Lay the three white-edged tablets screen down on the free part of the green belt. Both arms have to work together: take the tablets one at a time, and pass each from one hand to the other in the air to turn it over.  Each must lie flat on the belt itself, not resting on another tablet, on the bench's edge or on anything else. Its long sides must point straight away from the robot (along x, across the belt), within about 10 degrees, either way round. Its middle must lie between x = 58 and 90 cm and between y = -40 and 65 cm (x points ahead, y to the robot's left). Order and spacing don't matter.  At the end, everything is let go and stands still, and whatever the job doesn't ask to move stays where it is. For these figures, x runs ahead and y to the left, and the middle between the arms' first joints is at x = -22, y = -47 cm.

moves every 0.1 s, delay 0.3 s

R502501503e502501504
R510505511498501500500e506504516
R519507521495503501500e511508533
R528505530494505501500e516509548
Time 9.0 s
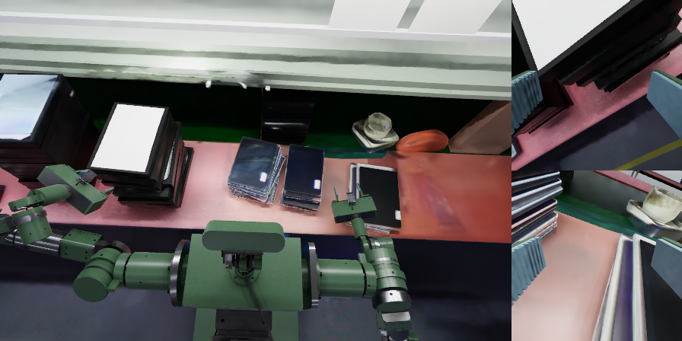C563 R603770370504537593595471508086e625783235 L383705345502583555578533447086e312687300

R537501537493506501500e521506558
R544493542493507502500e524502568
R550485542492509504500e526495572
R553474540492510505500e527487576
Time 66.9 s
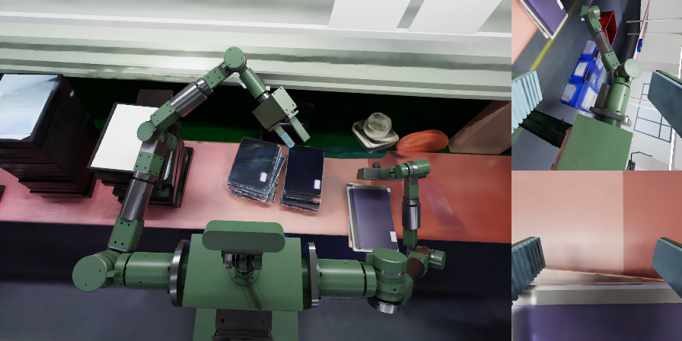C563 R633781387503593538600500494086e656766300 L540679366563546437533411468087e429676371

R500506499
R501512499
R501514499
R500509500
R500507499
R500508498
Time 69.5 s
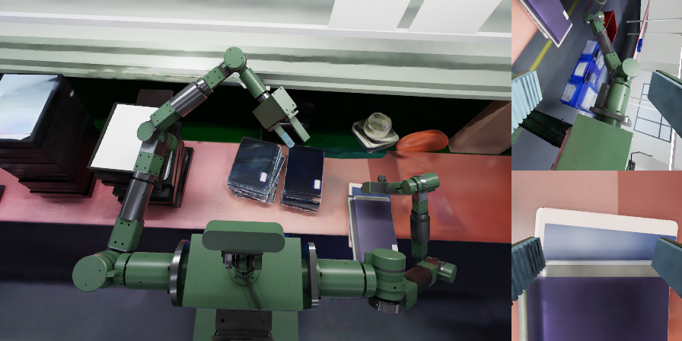C563 R632770367502593538600500493086e663762291 L540679366563546437533411468087e429676371

hold
hold
hold
R496502498499498502500e498502499
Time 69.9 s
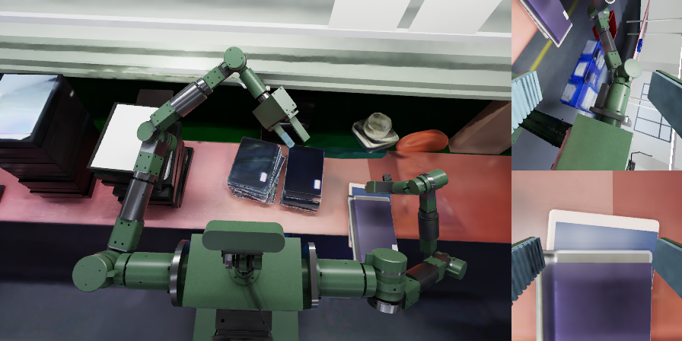C563 R633765365503592538600499494086e666758293 L540679366563546437533411468087e429676371

R483508492498493506500e494509494
R467514484497487511500e489518485
R454517474497482516500e484525476
R446516465498480521500e479530465
R442511456499480525500e475532454
R445501451501481528500e472530445
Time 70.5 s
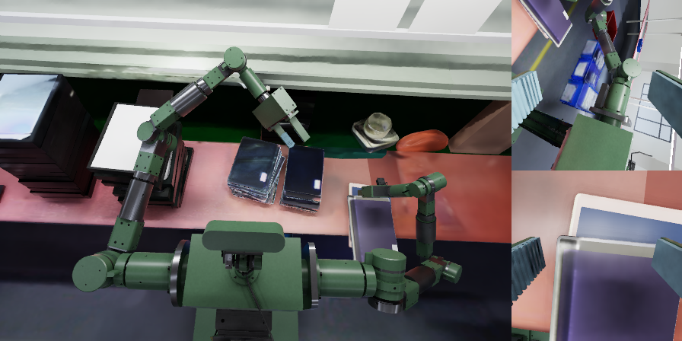C563 R620770359482592534598515511086e662764286 L540679366563546437533411468087e429676371

R451490449504484530500e470525437
R462482449505490531500e468519429
R474475451506494530500e468511426
R486469456507498527500e469502427
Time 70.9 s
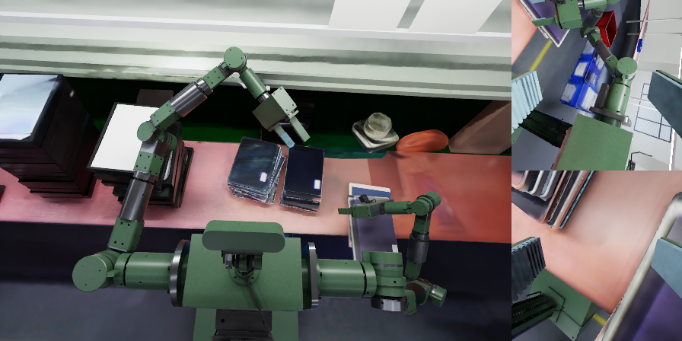C563 R595770341438574526577550540086e650775266 L540679366563546437533411468087e429676371

R496467464507503523500e471495432
R504470471507506519500e474489438
R509474477506507515500e477487448
R509481483504506510500e484488463
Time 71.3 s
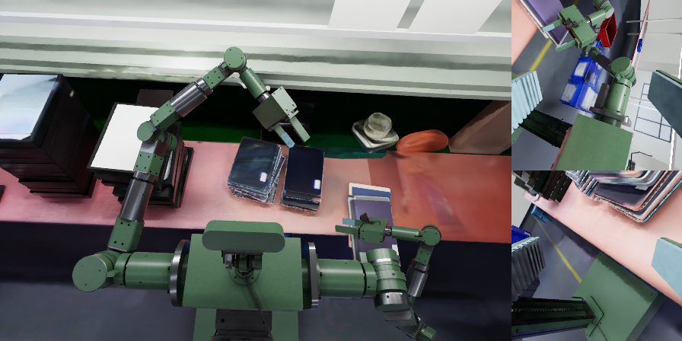C563 R587756323414540531551570551086e636778238 L540679366563546437533411468087e429676371

R506488491502504505500e491492480
R502496496e498497493
hold
hold
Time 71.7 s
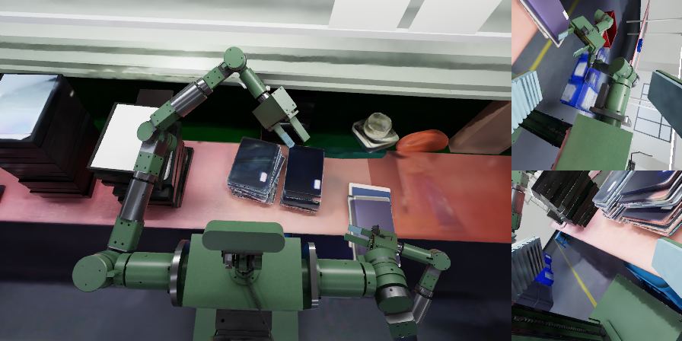C563 R590748315412523541543573553086e628774222 L540679366563546437533411468087e429676371

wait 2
R500499499500500503500e497499496
R502497497499503511500e485495482
R506495495497509521500e469487463
R515497493495516528500e455477449
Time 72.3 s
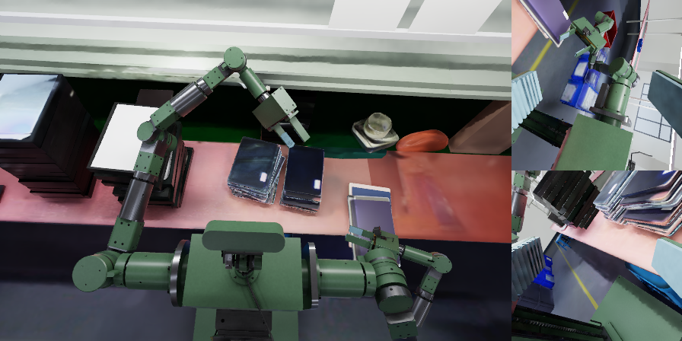C563 R590747315411521541542573553086e624772217 L540679366563546437533411468087e429676371

R530506491492524531500e445464440
R545517486490532531500e438452440
R558531475487538528500e434441445
R563544460483541523500e435434453
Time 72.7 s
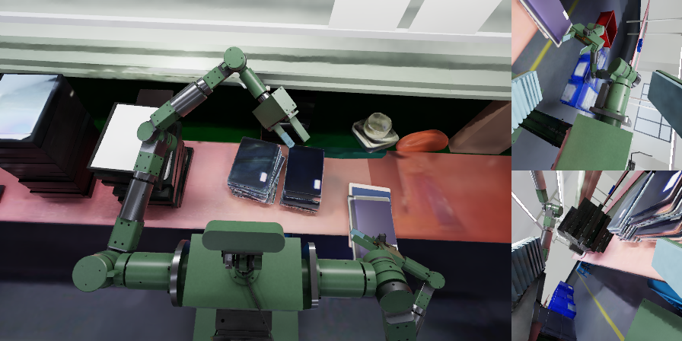C563 R597746312421490561522588542086e608762201 L540679366563546437533411468087e429676371

R562549446482541518500e440434466
R552546439482536512500e448440478
R537537442485528507500e461451487
R520522461490517503500e477470494
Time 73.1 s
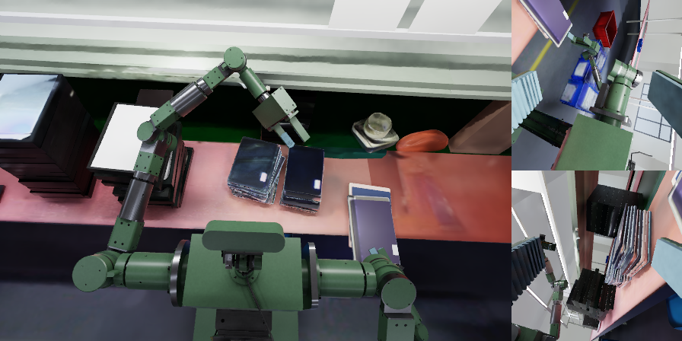C563 R622762296475486596505599516086e583740183 L540679366563546437533411468087e429676371

R506508484496506501500e491488498
R501501497
hold
hold
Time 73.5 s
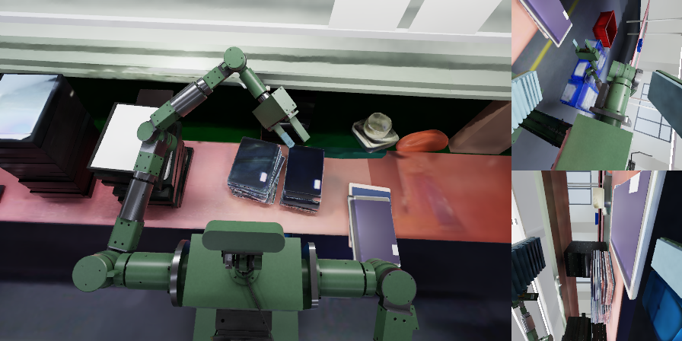C563 R632773279503500600500600500086e569725179 L540679366563546437533411468087e429676371

hold
R497511515e499514504
R491534549500502501500e496545517
R487545575500503501500e492564529
R489531565e494554528
R495511530e497524514
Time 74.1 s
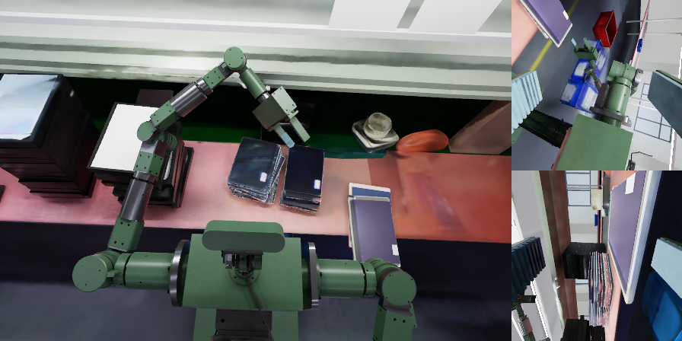C563 R631780288504501600500600499086e569731181 L540679366563546437533411468087e429676371

R499501506
hold
hold
hold
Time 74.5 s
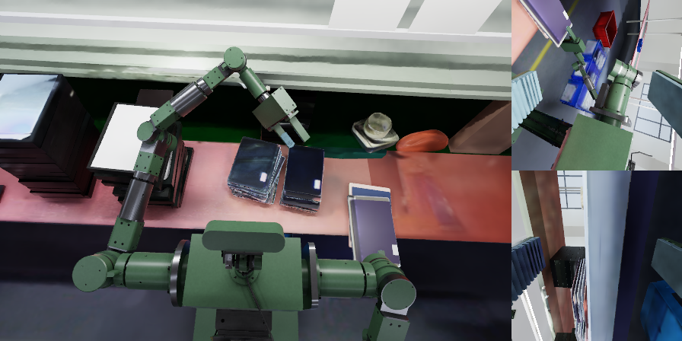C563 R629788305506500600500600500086e568746189 L540679366563546437533411468087e429676371

R500500500500501500460
R500500500500501500460
R500500500500500500460
R500500500500500499460
R500500500500500499461
